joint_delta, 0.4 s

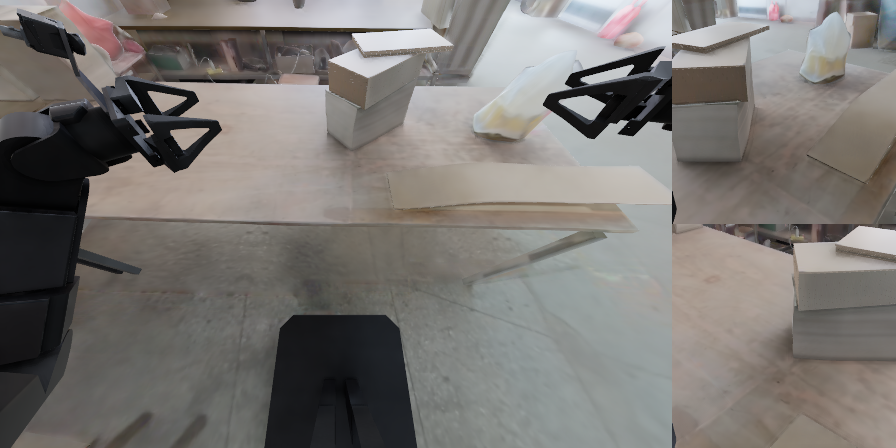R joints -15 53 -13 -106 -80 27 55, 537 -327 385, 72 64 -25, 66 -75 -1, 99. L joints 12 -46 5 114 75 -30 -43, 511 232 363, 61 -78 -9, -79 -62 0, 99. Torso joints 42. Base. Camera 218 24 526, 50 0 -86, 0 -100 0

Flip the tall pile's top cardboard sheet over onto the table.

R500500500500500500500501 B519494500
